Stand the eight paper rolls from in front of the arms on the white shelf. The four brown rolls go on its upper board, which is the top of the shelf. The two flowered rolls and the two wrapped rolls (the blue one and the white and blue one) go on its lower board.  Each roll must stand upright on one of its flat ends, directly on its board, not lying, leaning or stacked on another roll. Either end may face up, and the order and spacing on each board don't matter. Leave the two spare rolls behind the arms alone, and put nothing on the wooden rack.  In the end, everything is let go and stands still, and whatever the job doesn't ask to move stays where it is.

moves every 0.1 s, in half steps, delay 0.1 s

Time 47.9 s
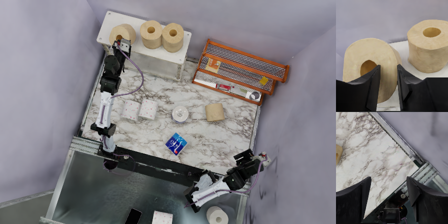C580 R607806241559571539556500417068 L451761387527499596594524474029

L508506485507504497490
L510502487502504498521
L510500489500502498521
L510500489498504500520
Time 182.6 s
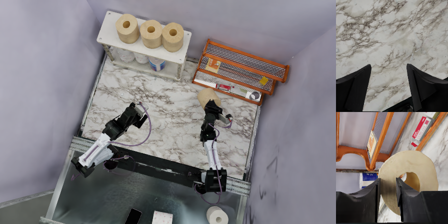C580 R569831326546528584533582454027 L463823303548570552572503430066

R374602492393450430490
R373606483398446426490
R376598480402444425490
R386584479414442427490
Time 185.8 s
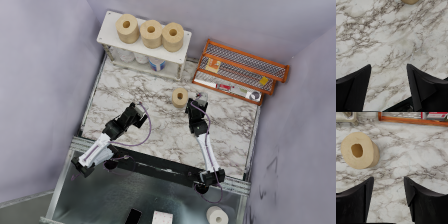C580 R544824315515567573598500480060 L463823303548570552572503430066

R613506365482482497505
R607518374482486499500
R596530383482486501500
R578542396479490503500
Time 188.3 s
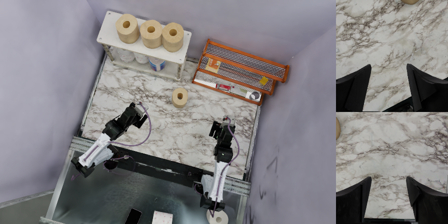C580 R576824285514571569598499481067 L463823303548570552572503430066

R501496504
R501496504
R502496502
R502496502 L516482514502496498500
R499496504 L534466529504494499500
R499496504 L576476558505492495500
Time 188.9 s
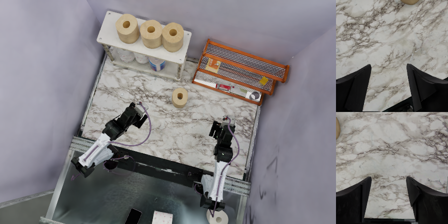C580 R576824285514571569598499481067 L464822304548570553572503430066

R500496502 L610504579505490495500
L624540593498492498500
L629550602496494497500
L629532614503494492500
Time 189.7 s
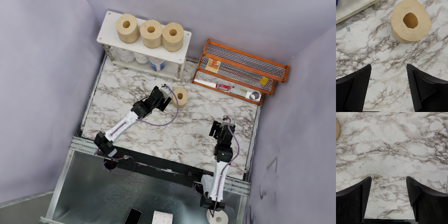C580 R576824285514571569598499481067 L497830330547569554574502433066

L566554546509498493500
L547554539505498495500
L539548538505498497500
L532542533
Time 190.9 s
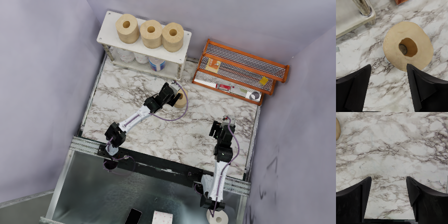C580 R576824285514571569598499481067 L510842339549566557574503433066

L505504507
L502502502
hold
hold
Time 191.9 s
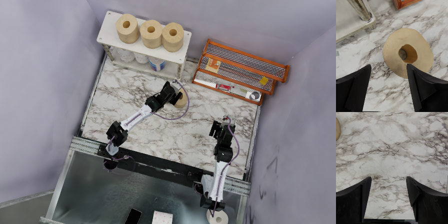C580 R576823285514571569598499481067 L513843342550564558575502433066

L510526512
L509512509
L512514514
L514522516
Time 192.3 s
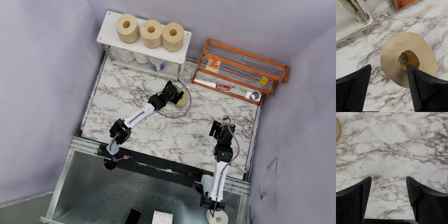C580 R576823285514571569598499481067 L515847344549566557574502433066

L517536521
L517546521
L512538518
L508526515
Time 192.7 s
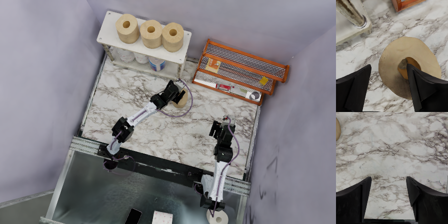C580 R576823285514571569598499481067 L517853346549566557574502433066

L504510511502502500460
L501506508500502500460
L499506506500502500460
L497506504500502502465
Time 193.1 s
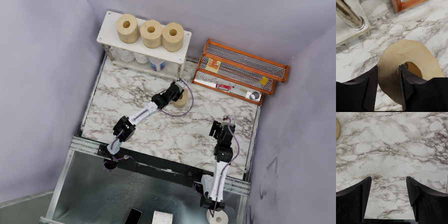C580 R576823285514571569598499481067 L518854347550565558574502433034

L497506504500502502468
L497506504500502502468
L497506504500502502468
L497484504
L497464504
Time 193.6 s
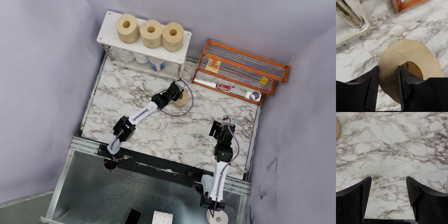C580 R576823285514571569598499481067 L518854347549565558575502433031

L496430501
L496396499
L497396495
L495412491
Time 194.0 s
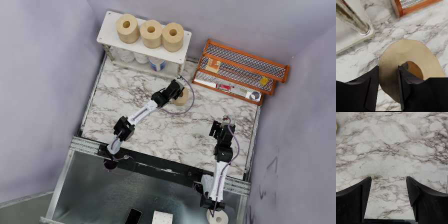C580 R576823285514571569598499481067 L519846349549565558575503433031

L488456486
L484484484495500505490
L488492486
L493488491
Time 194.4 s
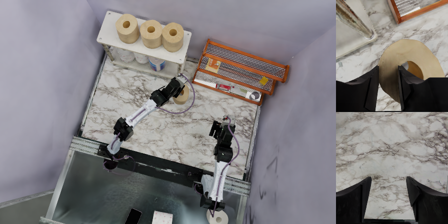C580 R576823285514571569598499481067 L519839349549565558575503433031

L495486491
L497484493
L499484494
L499482494
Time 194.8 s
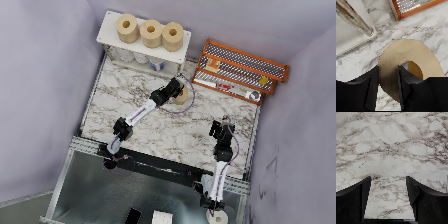C580 R576823285514571569598499481067 L518840348548566557575503433031

L501482496
L501482496
L501482496
L501482496
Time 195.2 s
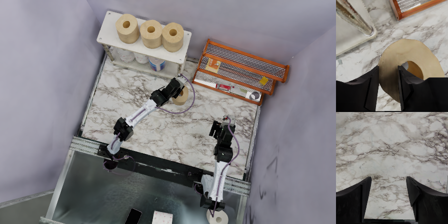C580 R576823285514571569598499481067 L518840348548567557575503433031

L500482498
L500484500
L500490500
hold
hold
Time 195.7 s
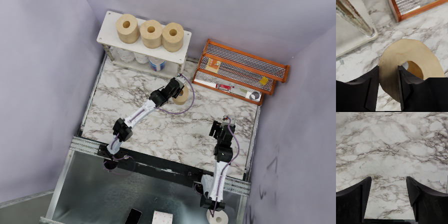C580 R576823285514571569598499481067 L518837348549565558575503433031

L500504500
L500504500
L500504500
L500504500
L500504500
L500504500
L500504500
L500504500
L487476494
L472448486498498500490
L443406473498496498490
L418366464503494492490
L394340464508490485490
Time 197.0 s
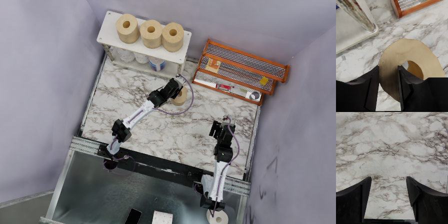C580 R576823285514571569598499481067 L514833346548567557575503434031

L378338464511488481490
L368370464507484483490
L367406466502482486490
L368436479500478486490
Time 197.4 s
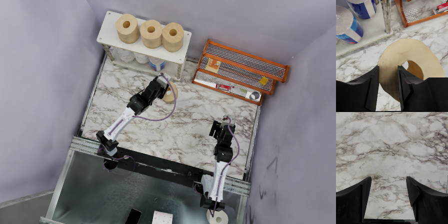C580 R576823285514571569598499481067 L495802340551553568580501440031

L366446490498474486490
L365444513503470480490
L366432531507466477490
L371434550512466475490
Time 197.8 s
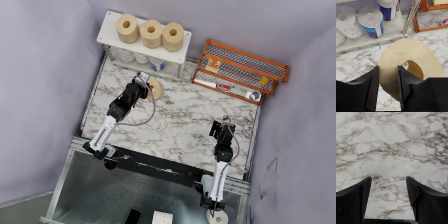C580 R576823285514571569598499481067 L471788339544545578588497452030

L377430565514466474490
L387424579520470475490
L392406589526474474490
L397384594538482477490
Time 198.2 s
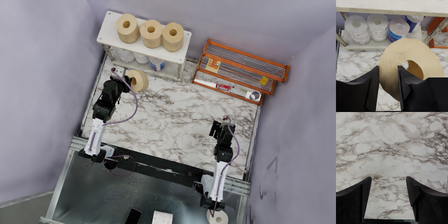C580 R576823285514571569598499481067 L448778346529536588596492472030

L400380601541488480490
L404386605544494488490
L405388607547500495490
L404394617552506506490
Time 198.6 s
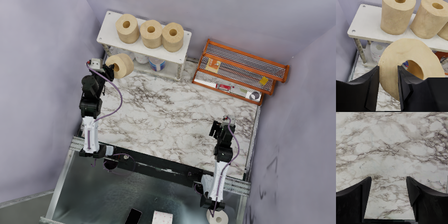C580 R576823285514571569598499481067 L428761357519516597598488482030

L403396625557508514490
L418434644550508517490
L436472658544508519490
L472518652528508514490
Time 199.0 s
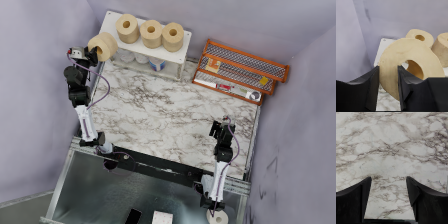C580 R576823285514571569598499481067 L411748374516494598599496483030

L494548641517506511490
L509552606507506505490
L516540581508506503490
L517530549510504501490
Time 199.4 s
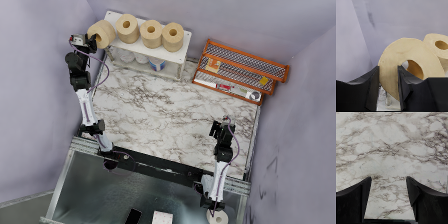C580 R576823285514571569598499481067 L407758393518492598598501482030

L516530529512504502490
L509530520510502501490
L504516511510502501490
L505506509506500501490
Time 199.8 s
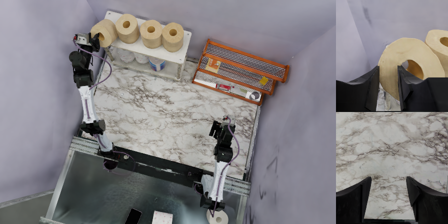C580 R576823285514571569598499481067 L409763397520490598598501480030

L504506511
L505508509502500500522
L505508509502502502522
L507508509502502502520
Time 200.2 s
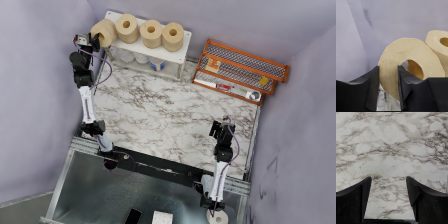C580 R576823285514571569598499481067 L409762397520488597598502480039

L505514509
L503520508
L501522508
L499520506
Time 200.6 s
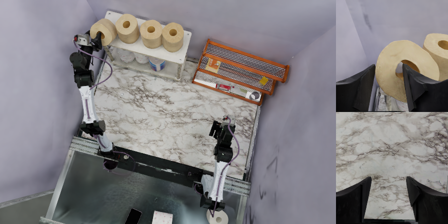C580 R576823285514571569598499481067 L409761397520485597598503480051

L499518506
L499516506
L499516506
L499514506
L499514504
L499514504
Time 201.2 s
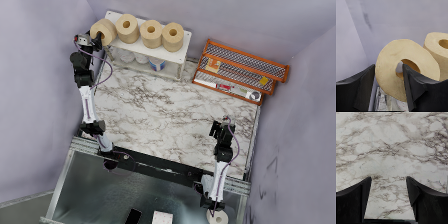C580 R576823285514571569598499481067 L409762397520486597598503480051

L499512504
L499510504
L499508504
L499508504
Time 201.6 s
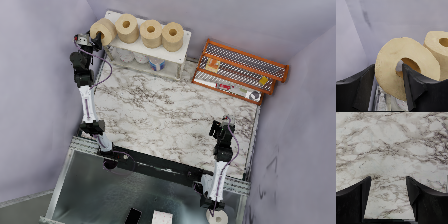C580 R576823285514571569598499481067 L409762397520487597598503480051

L499506504
L499506504
L499506504
L499506504
L499506504
L499504504
L500504502
L500504502
hold
L500504502
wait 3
L504490517502500498500
L508478531
L511474538508500497500
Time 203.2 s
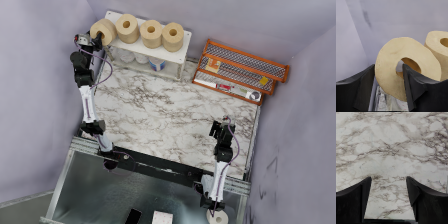C580 R576823285514571569598499481067 L409762399520486597598503480051

L511478532511500496500
L511484522513498494506
L508482525519498493506
L507474521521498493508
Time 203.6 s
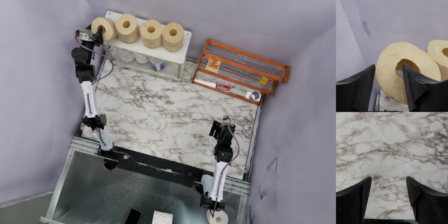C580 R576823285514571569598499481067 L411760404521480596598504479054

L504470511519500493500
L502474500513498494500
L501474494509498495500
L501476492507498497500
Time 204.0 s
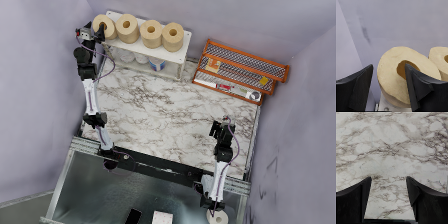C580 R576823285514571569598499481067 L411759407521473594598504480059

L501478492505500497500
L499478492
L499476490505498497500
L500472488507498497500
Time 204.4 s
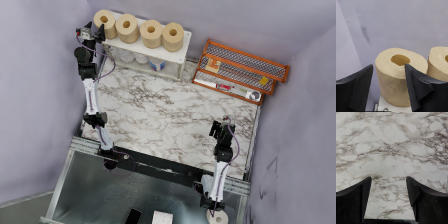C580 R576823285514571569598499481067 L412760408521473594598503479059

L500472488506498499500
L500472488506498499500
L500472488506500499500
L500474488
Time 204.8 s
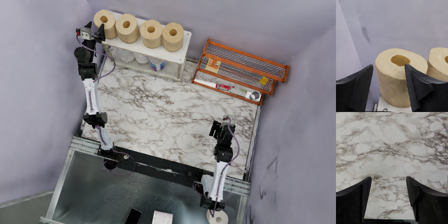C580 R576823285514571569598499481067 L412760408520473594598502480059

L499480490
L499488494
L499490494
L499490494
L499490494
L499492494
L499492496
L501492494
L501492494
L501492496
L501494496
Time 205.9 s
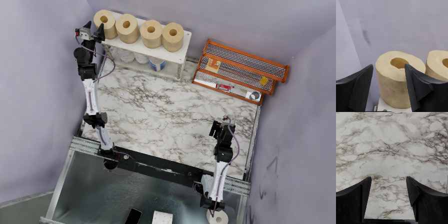C580 R576823285514571569598499481067 L412757407520471594598502480059

hold
hold
L500504502
L500506502
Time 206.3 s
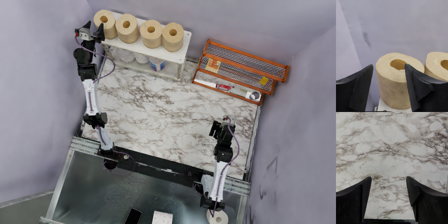C580 R576823285514571569598499481067 L412756406520470593598502480059

L500506502
L502506502
L499506504
L499506504
L491502466
L484496431
L479486398
L474446375512500502500
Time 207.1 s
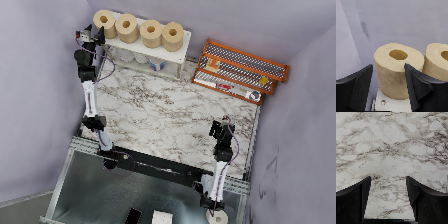C580 R576823285514571569598499481067 L411761402519476595598500480059

L472446377514500502500
L472464387510502503500
L478486416
L483500439
